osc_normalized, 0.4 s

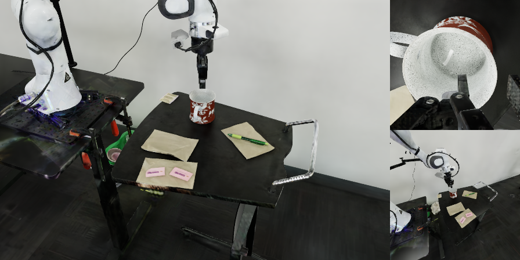R 514 148 119, 6 -14 -99, -38 91 -15, 39. Camera 837 -791 705, -27 73 -63, 94 35 0

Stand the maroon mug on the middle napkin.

[-0.005, 0.000, -0.147, -0.002, 0.004, -0.002, 0.11]
